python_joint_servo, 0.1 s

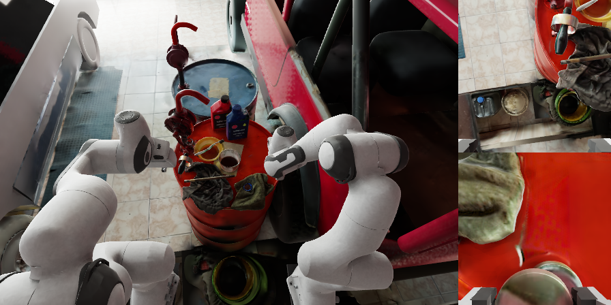R joints -8 27 17 -133 -22 159 -24, 504 -200 49, 2 0 -100, 99 13 2, 52. L joints 1 -37 0 -159 0 121 45, 330 314 297, -1 0 -100, 1 -100 0, 78. Camera -144 34 1101, 57 -1 -82, 1 -100 2
right.servo_j([-0.133, 0.468, 0.291, -2.327, -0.382, 2.776, -0.425])
right.gripper.move(0.052)
left.servo_j([0.017, -0.650, 0.008, -2.771, 0.007, 2.107, 0.791])
left.gripper.move(0.078)

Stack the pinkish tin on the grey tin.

right.servo_j([-0.138, 0.517, 0.296, -2.260, -0.355, 2.732, -0.418])
right.gripper.move(0.011)
